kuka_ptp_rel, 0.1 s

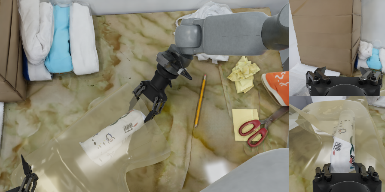R joints 19 40 -99 72 53 24 -54, 401 -151 35, -22 71 -67, 97 23 -7, 61. L joints 97 -74 -34 -130 -10 18 1, 420 214 206, 96 -14 -25, -15 -99 -2, 89. Camera 119 -5 1056, 30 -18 -94, -52 -85 0

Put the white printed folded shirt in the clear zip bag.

R: PTP_REL {A1 -0.28, A2 0.08, A3 0.11, A4 0.33, A5 0.10, A6 -0.04, A7 0.81}
R: GRIP(20.5)
